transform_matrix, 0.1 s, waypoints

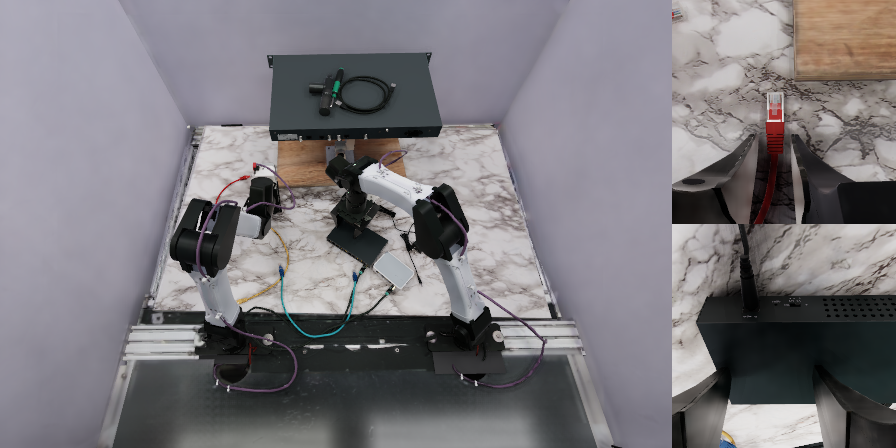R 319 -6 39, 4 -2 -100, -60 -80 -1, 59. L 441 242 19, 86 3 -50, 3 -100 1, 25. Camera -171 38 933, 49 -1 -87, -1 -100 0
right matrix: 0.801 -0.598 0.042 0.319 -0.597 -0.802 -0.021 -0.006 0.046 -0.008 -0.999 0.039; gripper: 0.059
left matrix: 0.504 0.033 0.863 0.441 0.022 -0.999 0.026 0.242 0.863 0.006 -0.505 0.019; gripper: 0.025

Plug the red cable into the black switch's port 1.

right matrix: 0.804 -0.593 0.039 0.317 -0.592 -0.805 -0.025 -0.007 0.046 -0.003 -0.999 0.031; gripper: 0.060
left matrix: 0.507 0.026 0.862 0.441 0.014 -1.000 0.022 0.242 0.862 0.001 -0.507 0.019; gripper: 0.024
